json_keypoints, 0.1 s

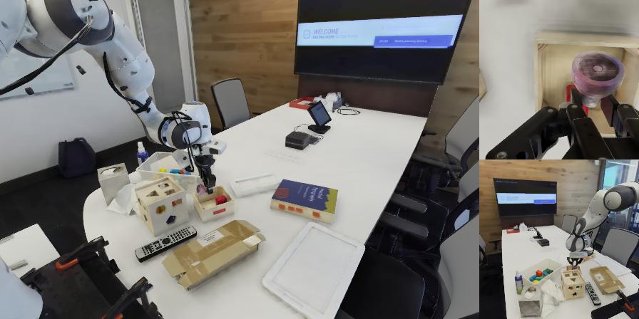R 629 121 106, 5 -3 -100, 38 92 -1, 27. Camera 79 -489 643, 69 57 -45, 63 -78 -2
{"arm": {"points": [623.0, 124.5, 226.3, 620.2, 99.0, 106.7, 638.3, 142.2, 106.3]}}

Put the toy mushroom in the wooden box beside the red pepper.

{"arm": {"points": [630.6, 121.5, 220.5, 632.1, 109.7, 100.7, 640.4, 128.0, 100.6]}}
